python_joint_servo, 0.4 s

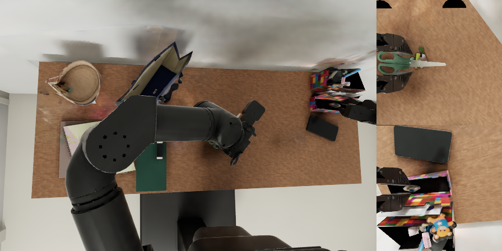R joints -96 -94 112 -102 0 23 54, 444 -578 73, 31 -17 -94, 93 -16 33, 17. L joints 75 162 65 -109 154 31 55, 336 -57 74, 11 -10 -99, -63 -78 1, 38. Camera 301 204 848, 7 -16 -99, -1 -99 16
right.servo_j([-1.668, -1.632, 1.948, -1.781, 0.009, 0.399, 0.936])
right.gripper.move(0.017)
left.servo_j([1.317, 2.820, 1.132, -1.906, 2.695, 0.533, 0.957])
left.gripper.move(0.038)

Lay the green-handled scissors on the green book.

right.servo_j([-1.702, -1.698, 1.897, -1.850, 0.047, 0.408, 1.017])
right.gripper.move(0.016)
left.servo_j([1.240, 2.629, 1.174, -2.105, 2.740, 0.566, 1.026])
left.gripper.move(0.000)
